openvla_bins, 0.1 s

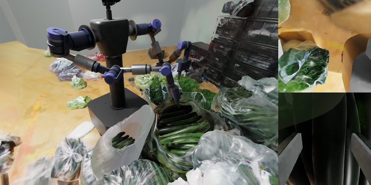R 288 91 1023, 34 85 39, 11 38 -92, 52. L 421 -154 1329, -1 83 56, -77 35 -54, 90. Camera 1411, 0 -83 -56

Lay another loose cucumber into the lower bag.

128 128 128 128 128 128 143 128 128 128 128 128 128 254
